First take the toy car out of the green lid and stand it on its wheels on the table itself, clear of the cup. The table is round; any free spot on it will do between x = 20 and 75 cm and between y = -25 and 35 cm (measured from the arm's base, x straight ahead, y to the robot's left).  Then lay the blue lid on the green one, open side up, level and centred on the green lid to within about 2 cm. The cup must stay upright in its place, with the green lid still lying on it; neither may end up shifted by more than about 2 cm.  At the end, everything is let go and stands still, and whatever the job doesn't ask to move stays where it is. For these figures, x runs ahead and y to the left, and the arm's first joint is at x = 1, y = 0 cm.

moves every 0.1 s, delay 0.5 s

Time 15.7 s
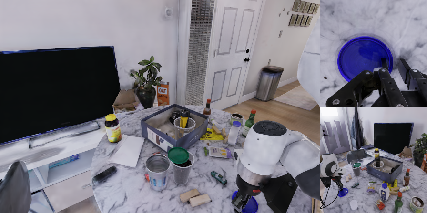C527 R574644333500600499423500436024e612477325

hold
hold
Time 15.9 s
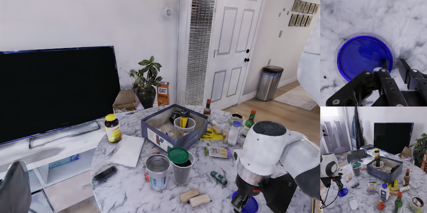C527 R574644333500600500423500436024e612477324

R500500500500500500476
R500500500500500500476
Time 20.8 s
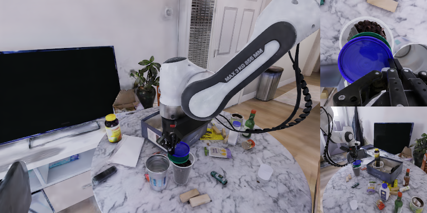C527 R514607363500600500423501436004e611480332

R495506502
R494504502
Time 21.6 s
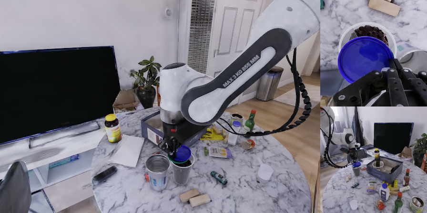C527 R515610363502600499423501436004e610481332

hold
hold
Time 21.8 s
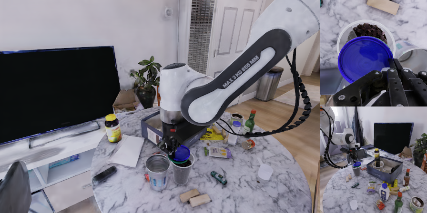C527 R514611363500600500423500436004e610482333

hold
hold
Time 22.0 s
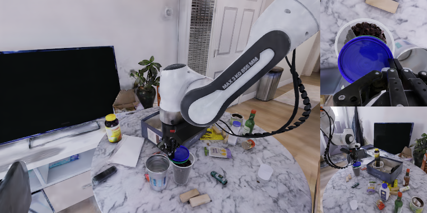C527 R514611363500600500423500436004e610482333

hold
R501499500500501500517
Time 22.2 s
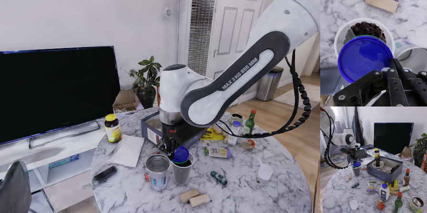C527 R514611363500600500423500436004e610482333

R501499500500501500517
R500498500500501500520
R500497499500501500517
R500491499500500500508
R501485499
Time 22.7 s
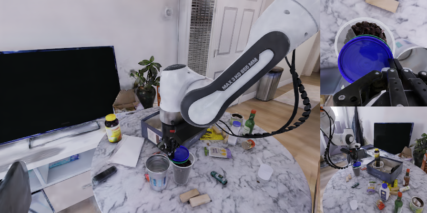C527 R514611363500600500423500436004e610482333

R501474499500500500518
R503464499500500499518
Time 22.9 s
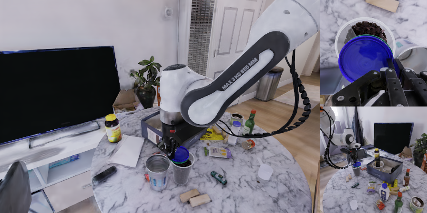C527 R514611363500600500423500436016e610482333

R505457497499500498540
R507453496498500498535
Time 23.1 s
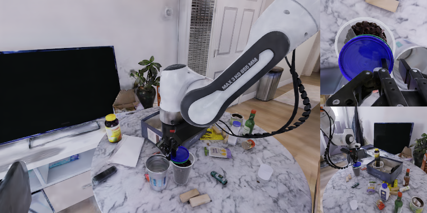C527 R513611363500600500423500436024e610482333

R507457494498500498540
R508463493498499497535
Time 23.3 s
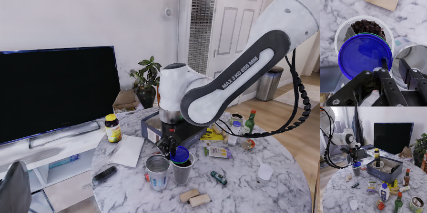C527 R513609364499600501423499436027e610481332

R508477493498499497527
R507487493497499497518
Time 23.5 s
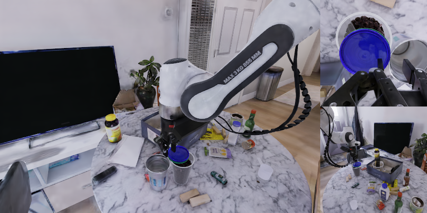C527 R512604365498600501423499436044e612479331

R507495494497499497510
R506498494497499498500
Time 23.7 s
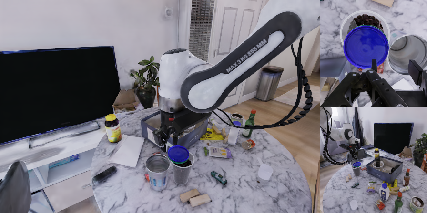C527 R512597365498600502422499437061e614477330

R506498494497499498500
R506498495498499498500
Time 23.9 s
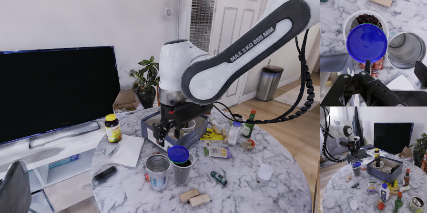C527 R512592365498600502422500437078e616475329

R505498496498498498500
R504497498
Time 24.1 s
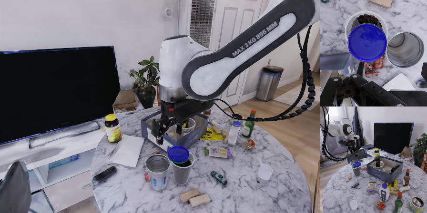C527 R512592364498600502422500437088e616475329

R502497499
R501498501
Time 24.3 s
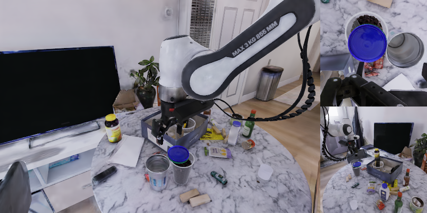C527 R513592364498600501422500437088e616475329

hold
hold
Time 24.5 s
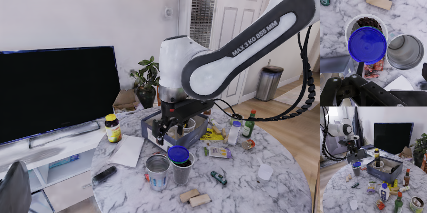C527 R513592363500600501422500437088e617475329

hold
hold
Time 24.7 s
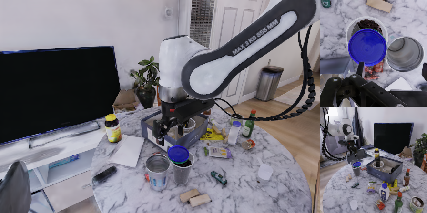C527 R514591363500600500423500437088e617474329

hold
hold
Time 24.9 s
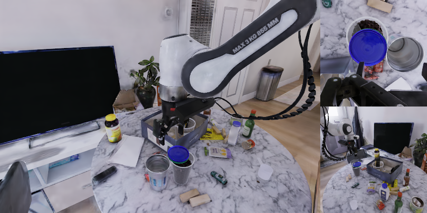C527 R514591363500600500423500436088e617474329

hold
hold
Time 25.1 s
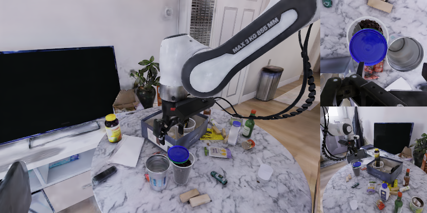C527 R514591363500600500423500436088e617474329

hold
hold
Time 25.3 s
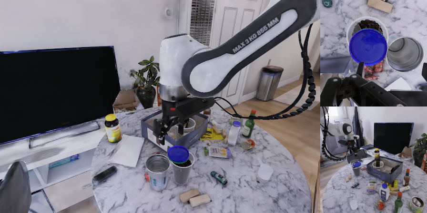C527 R514591363500600500423500436088e617474329

hold
hold
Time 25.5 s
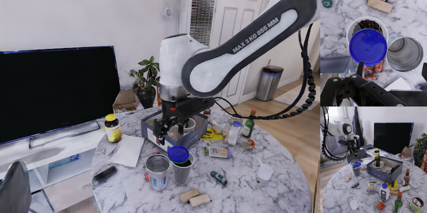C527 R514591363500600500423500436088e617474329

hold
hold
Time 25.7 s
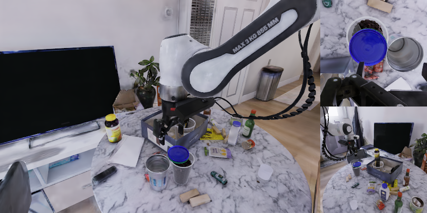C527 R514591363500600500423500436088e617474329

hold
hold
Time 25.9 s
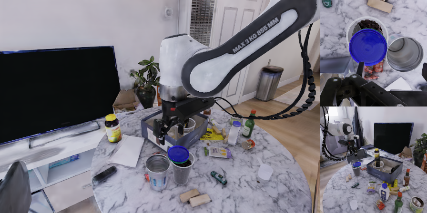C527 R514591363500600500423500436088e617474329

done
